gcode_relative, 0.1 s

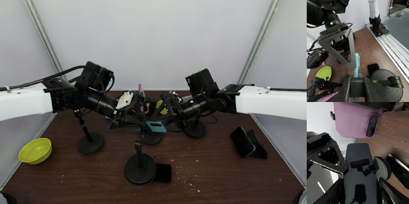R 242 -11 221, -19 90 -39, 18 -36 -92, 71. L 231 38 243, -6 -87 -48, -94 21 -27, 24. Camera -88 6 583, 77 0 -63, 0 -100 0

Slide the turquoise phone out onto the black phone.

T1 G91 G1 X-6.7 Y-4.9 Z9.1 A-0.9 B-0.2 C-0.7 S30.8
T2 G91 G1 X0.0 Y0.0 Z0.0 A0.0 B0.0 C0.0 S0.0
